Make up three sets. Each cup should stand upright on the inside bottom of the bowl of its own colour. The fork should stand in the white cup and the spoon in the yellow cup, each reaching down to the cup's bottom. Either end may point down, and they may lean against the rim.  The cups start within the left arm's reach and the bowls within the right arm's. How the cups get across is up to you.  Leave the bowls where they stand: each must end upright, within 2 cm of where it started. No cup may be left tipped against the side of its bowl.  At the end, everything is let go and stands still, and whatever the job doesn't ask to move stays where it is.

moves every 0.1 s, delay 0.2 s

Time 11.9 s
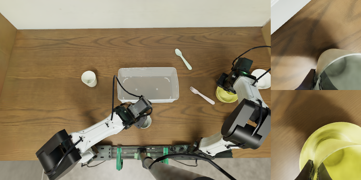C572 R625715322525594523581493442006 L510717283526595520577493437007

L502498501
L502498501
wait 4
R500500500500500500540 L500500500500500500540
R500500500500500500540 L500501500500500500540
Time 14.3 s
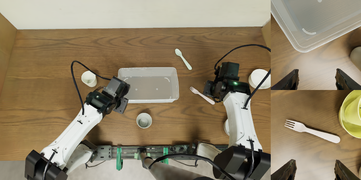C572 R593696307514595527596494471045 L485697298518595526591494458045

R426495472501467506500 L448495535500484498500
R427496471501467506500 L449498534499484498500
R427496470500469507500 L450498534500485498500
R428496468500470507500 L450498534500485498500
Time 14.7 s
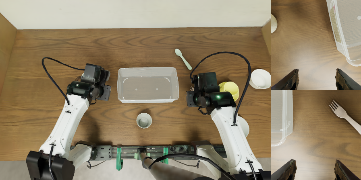C572 R573695300502595530600498502045 L468695309513594530597494476045

R430497467499474507500 L453499533501487498500
R433498467499477506500 L457500532501489498500
R438501471499483506500 L462503530502492498500
R443504475499487505500 L466506529502493498500
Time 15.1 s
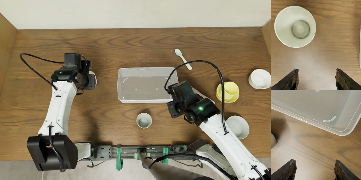C572 R546694290485595527591502542045 L448695322506595531600494499045

R453509480498491503500 L473510524502495498500
R460511484499494502500 L479514521502497498500
R473515491499497501500 L488516515
R484519495500498501500 L494517511501499499500
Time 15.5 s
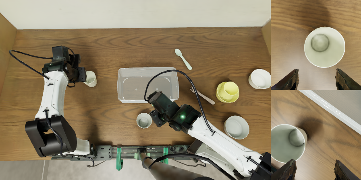C572 R529697283477594523582506557045 L437698330504595531600494507045

R494518497 L498514507
R497514496 L500514503
R498507496 L501512499
R498503496 L501511496
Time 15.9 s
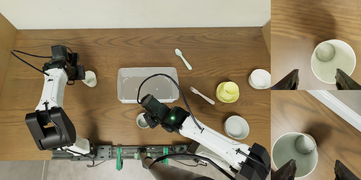C572 R522703283475594522580507559045 L434702335503594534599494508045

R498500496 L501510495
R497499496 L501510495
R498499496 L501510495
R498499496 L501510495
R498499497 L501509495
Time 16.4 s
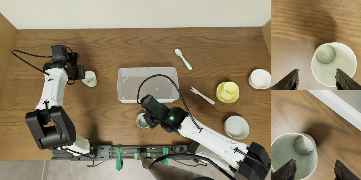C572 R522704282475594522580507559045 L433702336503594534599494508045

R499499498 L501506497
L501502499
L500501499
hold
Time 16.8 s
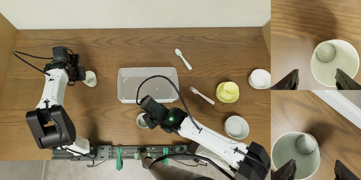C572 R521704282475594522580507560045 L434705335504594533599493509045

hold
hold
hold
R499505501 L500504502
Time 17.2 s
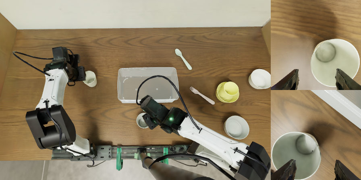C572 R521704282475594522580507560045 L434705334504595532599493509045

R498510502 L499510503
R497519503 L499519504
R496526504 L500527504
R498529503 L500528503
R499527502498500498500 L501525502
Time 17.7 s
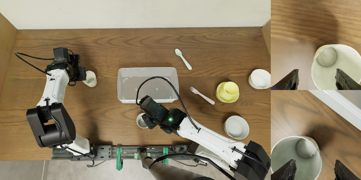C572 R520707283473593524579508560045 L433708336504594534599493508045

R500521502 L501518502
R501516502 L501513502
R501510502 L501508501
R501506502 L501504500
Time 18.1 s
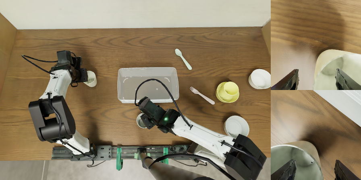C572 R519714283474594523580508560045 L433716337504594533599493509045

R501504502 L502502499
R501504502 L502501499
R501504502 L502501500
R500503501 L501501500
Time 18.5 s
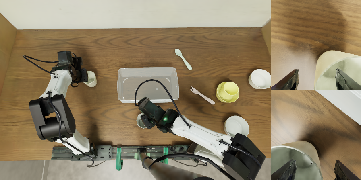C572 R519716283474594523580508560045 L433717338504594533599493509045

R500502501499500500460 L501500500500500500460
R500500501499500500460 L501500500500500500460
R500500500500500500478 L501500500500500500479
R499499500500499500493 L501500500500500500494
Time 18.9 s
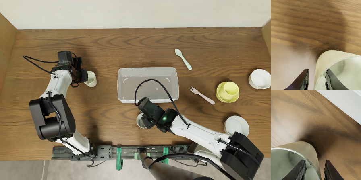C572 R519717283475594522580507560015 L433717338504594533599493509014

R499499500500499500493 L500500500500500500494
R499499500500500500493 L500500500500500500494
R501493500 L501495499
R503487500 L503490498
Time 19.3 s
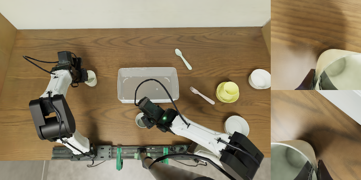C572 R519717283475594522580507560007 L433717338504594533599492509007

R506475499 L505480496
R507463501502501502493 L507468496
R515453503504505505493 L509452498503502501494
R524450504505509506493 L510437504507504502494
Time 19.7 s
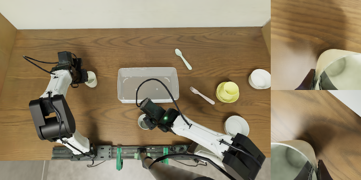C572 R523716281480596519580506560007 L434718335505596529599492510007

R542457500504515505493 L513422506510506502494
R551463498504519505493 L516417502509508502494
R558472496505524504493 L525418496509512502494
R562481493504527503493 L532420491509514501494
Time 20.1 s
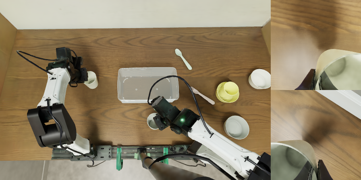C572 R536703280481596522586506550007 L438704331507597525599491508007

R565490491502530502493 L542431482509516501494
R565494489501530501493 L549440476509517500494
R562495489501529501493 L556457469508518500494
R559496488501527501493 L558470466508518500494
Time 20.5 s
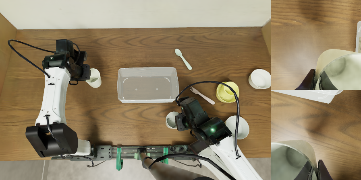C572 R559696277488594531598507518007 L449685325510596526599491495007

R557497488501525501493 L558486461506517500494
R555496488501523501493 L555500456502515500494
R554494489501521500493 L553506458501514500494
R554492491501520500493 L553507461503513500494
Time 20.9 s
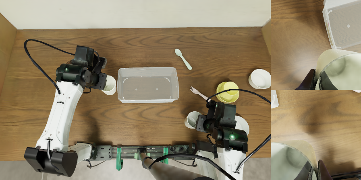C572 R582695273503594533596507473007 L470678313517595527595491471007

R557489494503520499493 L552509461504512500494
R561486496504521498493 L550511461503511501494
R564487495504522498493 L545518464503509501494
R567489494503523498494 L542524468503508501494
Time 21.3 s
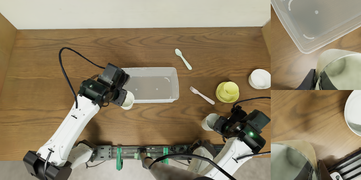C572 R600696268511595529583507445007 L488683301522595523588490454007

R565496493502522498494 L533531473503505501494
R563502493502522498494 L527536479503504501494
R552514493502520498494 L516540486502502502494
R544522493501518498494 L508542491501502503494
